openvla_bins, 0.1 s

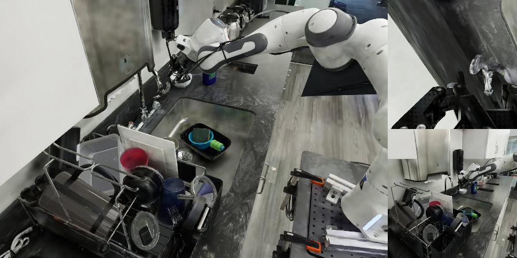R -103 -232 1183, -57 47 68, 44 87 -23, 40. Camera 705, 0 -77 -63

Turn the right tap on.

128 128 128 128 128 128 117
